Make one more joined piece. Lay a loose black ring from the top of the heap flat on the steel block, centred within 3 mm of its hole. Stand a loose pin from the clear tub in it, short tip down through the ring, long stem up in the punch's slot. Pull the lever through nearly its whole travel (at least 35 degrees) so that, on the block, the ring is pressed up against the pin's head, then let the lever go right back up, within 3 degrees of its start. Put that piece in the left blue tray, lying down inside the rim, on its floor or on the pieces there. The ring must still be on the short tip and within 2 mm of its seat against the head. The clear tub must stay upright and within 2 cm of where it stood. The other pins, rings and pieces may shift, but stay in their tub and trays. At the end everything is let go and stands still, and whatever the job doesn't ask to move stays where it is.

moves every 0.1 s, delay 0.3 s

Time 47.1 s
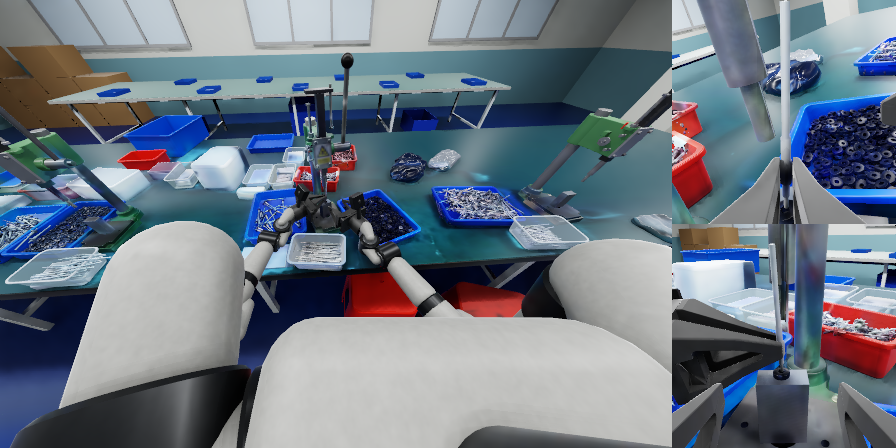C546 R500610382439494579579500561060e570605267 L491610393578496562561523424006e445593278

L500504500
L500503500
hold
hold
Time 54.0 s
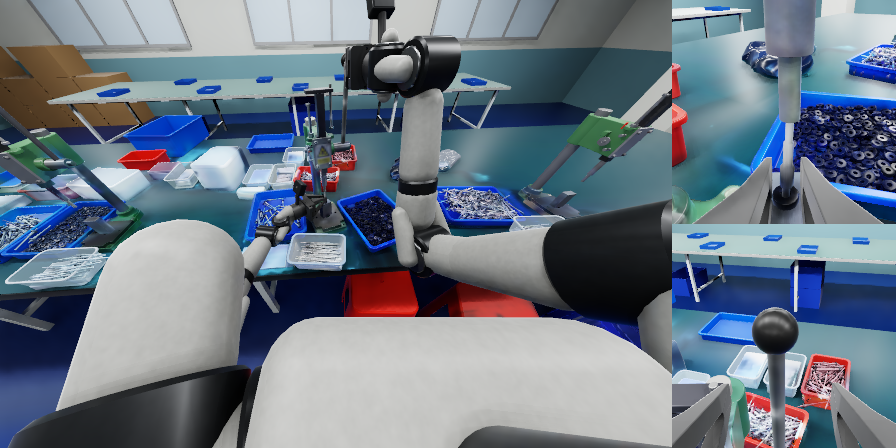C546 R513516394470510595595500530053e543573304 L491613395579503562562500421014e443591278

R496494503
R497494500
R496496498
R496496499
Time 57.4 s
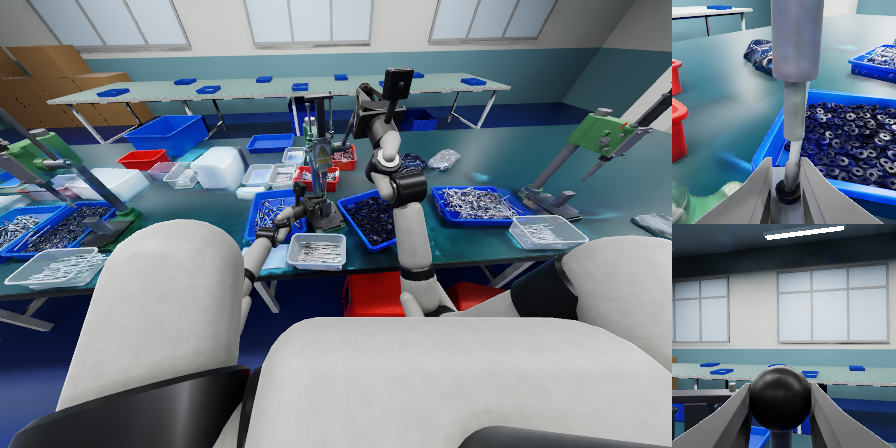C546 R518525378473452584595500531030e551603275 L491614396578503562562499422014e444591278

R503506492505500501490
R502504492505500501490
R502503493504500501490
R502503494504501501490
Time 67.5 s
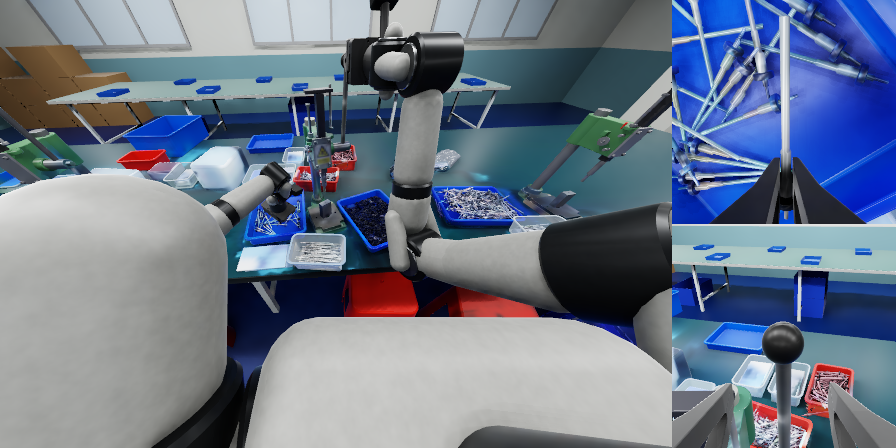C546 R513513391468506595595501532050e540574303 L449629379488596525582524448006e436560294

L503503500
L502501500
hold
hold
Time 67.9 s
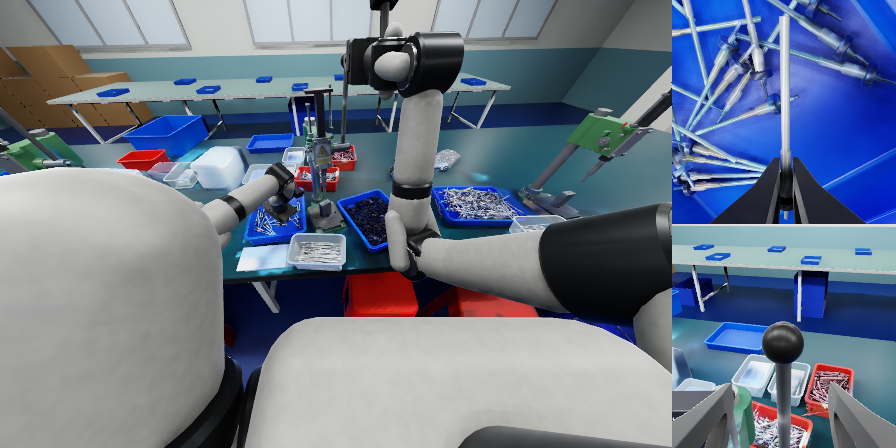C546 R513513391468506595595501532050e540574303 L449632380485597522582524449006e438559297

hold
hold
hold
hold
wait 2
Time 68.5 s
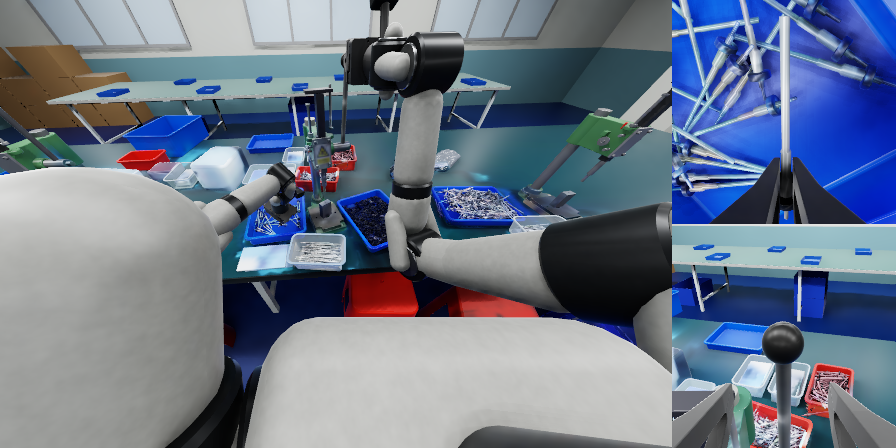C546 R513513391468506595595501532050e540574303 L449631380485597522582524448006e439559297

L501507499
L501514499
L501516500
L500515498
L500511499
L500507500
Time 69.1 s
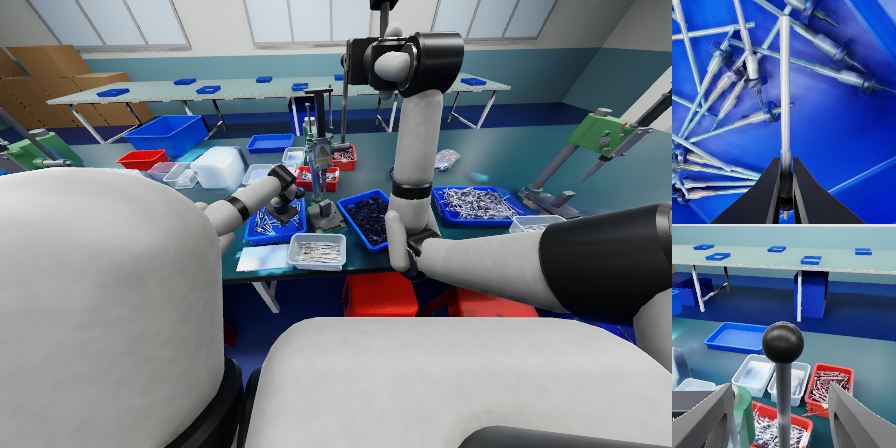C546 R513513391468506595595501532050e540574303 L450635380485597521582524448006e440560298

L500507500
L500508501
L499508501e502498502
L499508500e502497502
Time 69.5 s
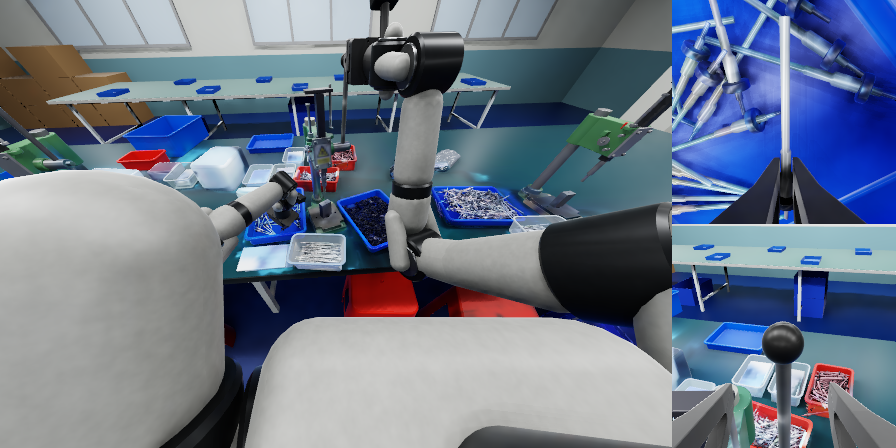C546 R513513391468506595595501532050e540574303 L450638380486597521582523448006e441562298

L500504499
L501498503
L502498502
hold
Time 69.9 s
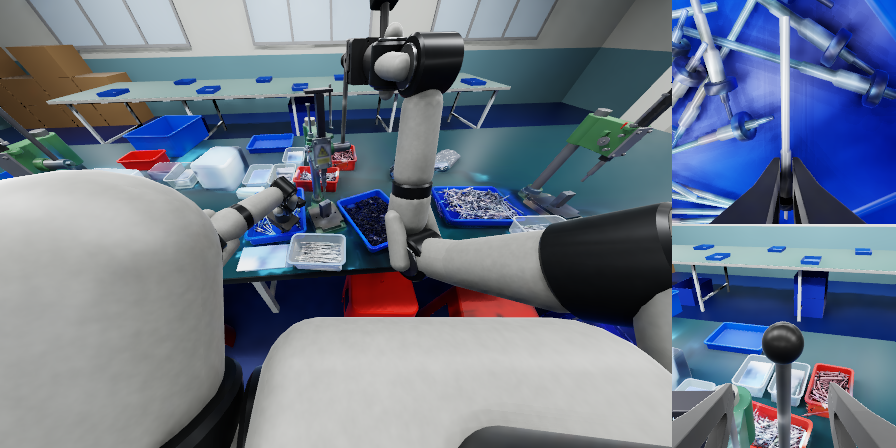C546 R513513391468506595595501532050e540574303 L449642379485597520582524448006e442562298

L501499500501500500520
L501499500501500500520
L501500500501500500513
hold
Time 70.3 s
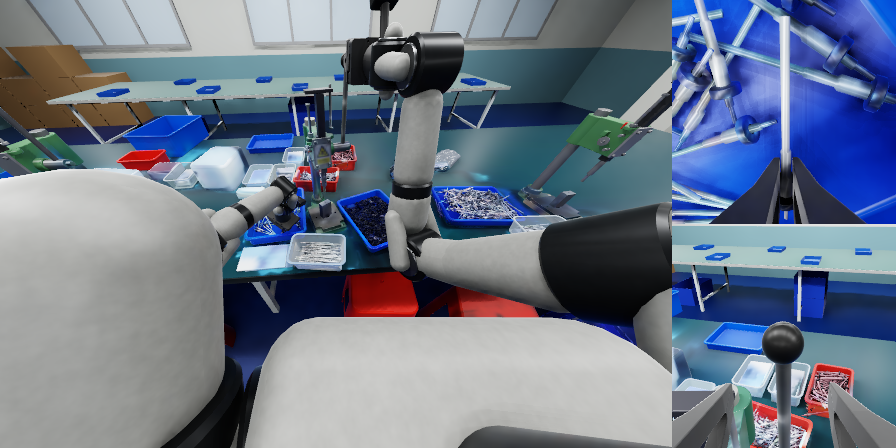C546 R513513391468506595595501532050e540574303 L449642380485597521582524448013e442562298

hold
hold
hold
L499493500
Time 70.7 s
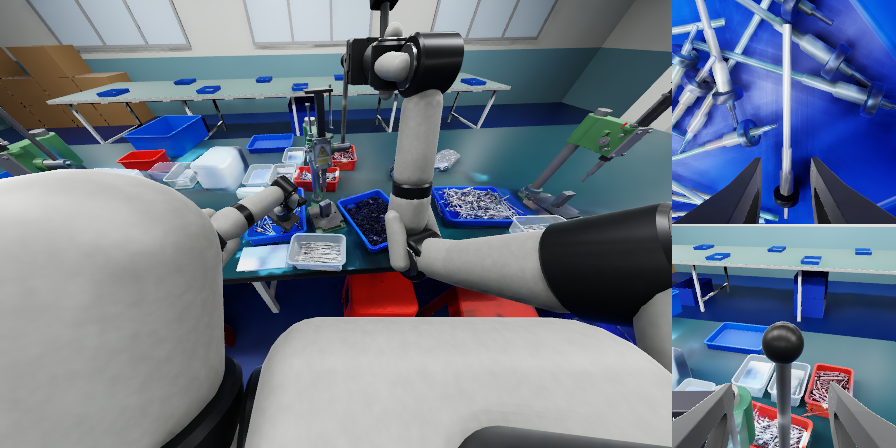C546 R513513391468506595595501532050e540574303 L450641380485596522582525448025e442562298

L499486500
L495475497
L492466494
L489459493
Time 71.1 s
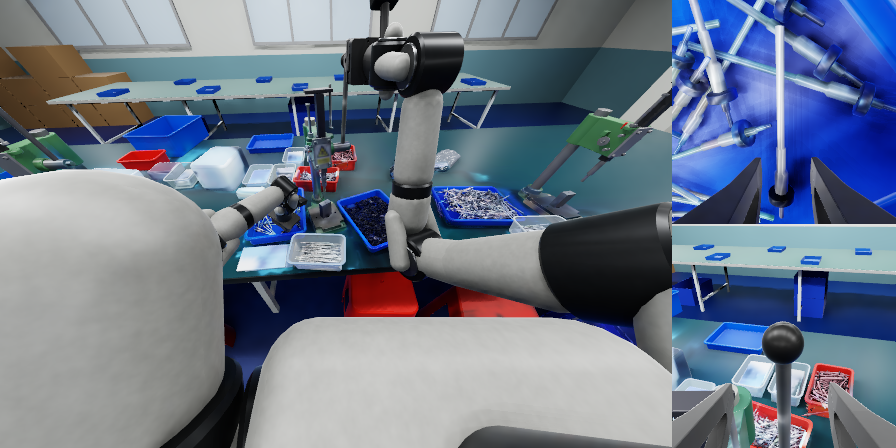C546 R513513391468506595595501532050e540574303 L451640379486597522582524448025e440561297

L487459491
L490475495e489481496
L493490499e497487500
L496498500
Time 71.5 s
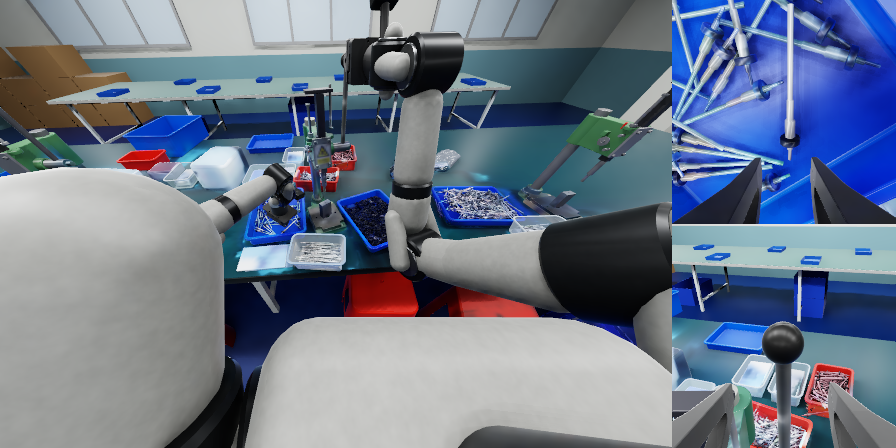C546 R513513391468506595595501532050e540574303 L449627376486597522582524447025e435557295

hold
L498501499
hold
hold
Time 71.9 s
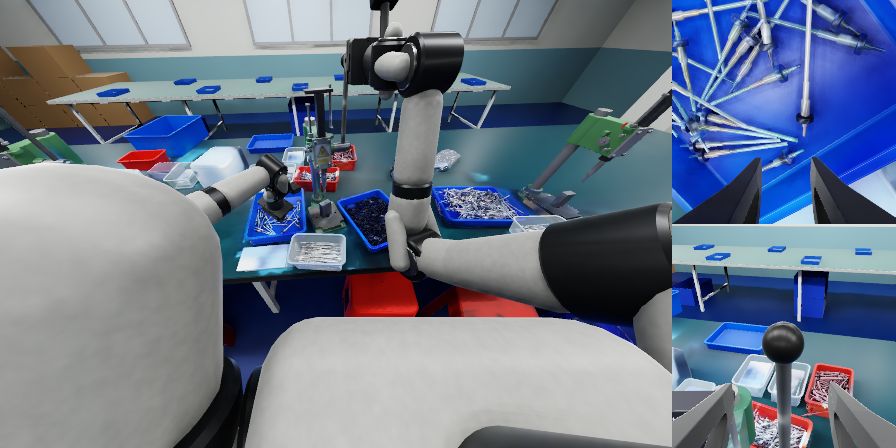C546 R513513391468506595595501532050e540574303 L448624376485596523582525448025e433553294

hold
hold
hold
hold
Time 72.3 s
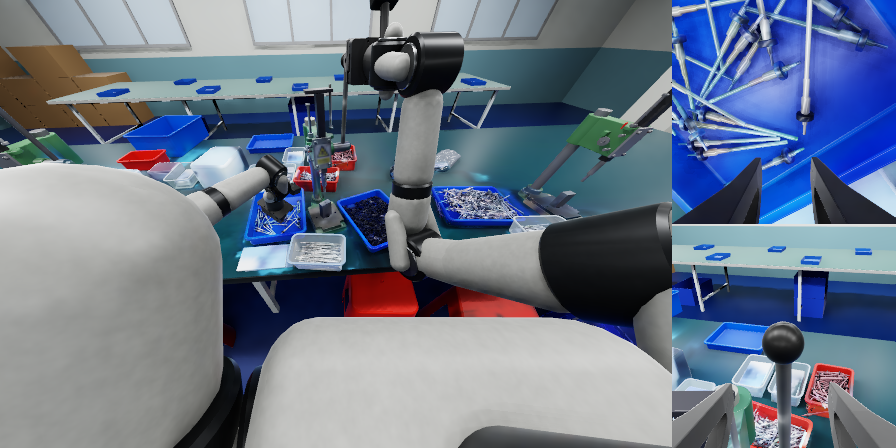C546 R513513391468506595595501532050e540574303 L447624376485596522582525448025e433553294

hold
hold
hold
hold
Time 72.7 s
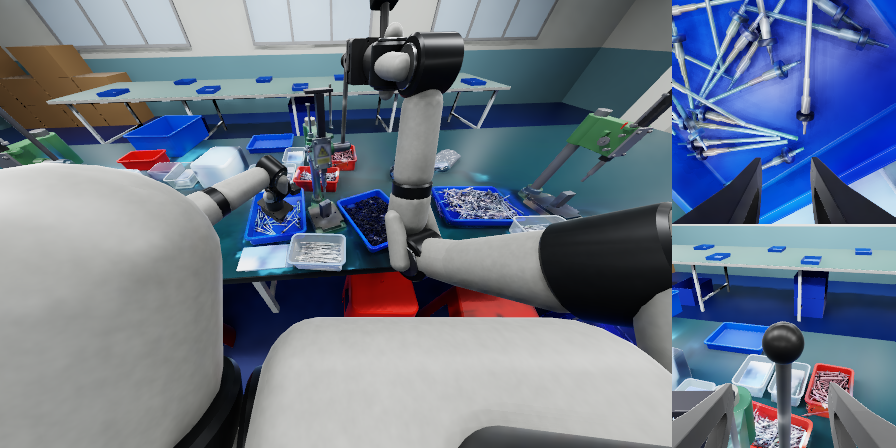C546 R513513391468506595595501532050e540574303 L447624376485596522582525448025e433553294

hold
hold
hold
hold
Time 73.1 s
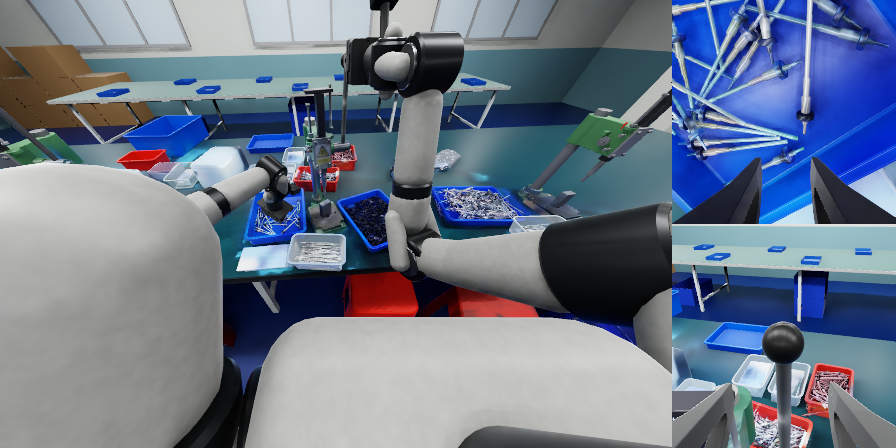C546 R513513391468506595595501532050e540574303 L447624376485596522582525448025e433553294

hold
hold
hold
hold
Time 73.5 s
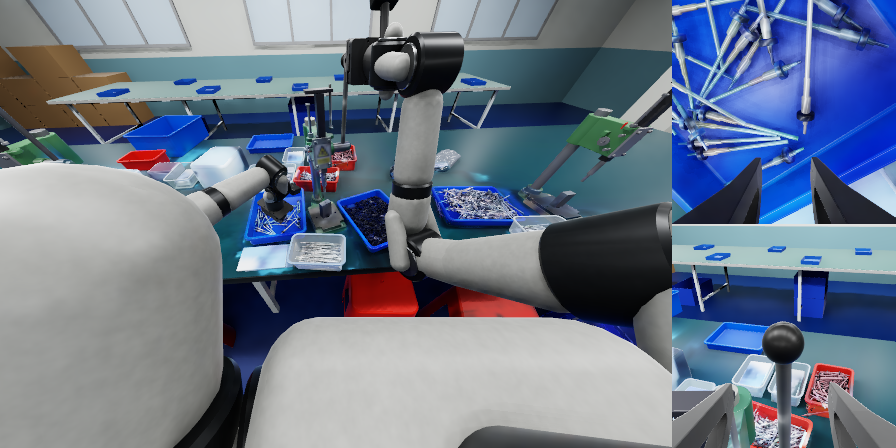C546 R513513391468506595595501532050e540574303 L447624376485596522582525448025e433553294

done
